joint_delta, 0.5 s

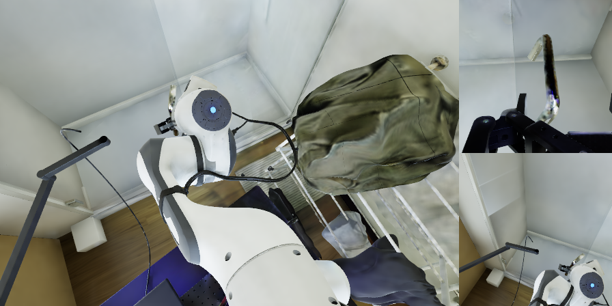R joints 61 -25 24 -146 30 152 -18, 531 -45 351, 55 2 -84, 13 99 11, 89. Camera 154 63 1000, 29 -23 -93, -62 -78 0

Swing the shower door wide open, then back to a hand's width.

R511492490492500502501500
